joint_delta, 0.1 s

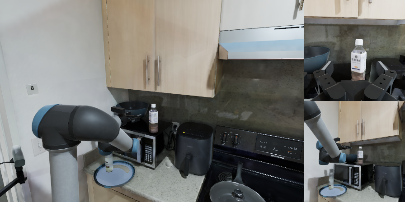R joints -172 -85 122 -218 -117 0, 562 99 462, 94 -33 -1, -33 -94 0, 85. Camera -410 -302 806, 93 28 -23, 28 -96 0

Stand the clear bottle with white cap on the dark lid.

R497514487496495501499
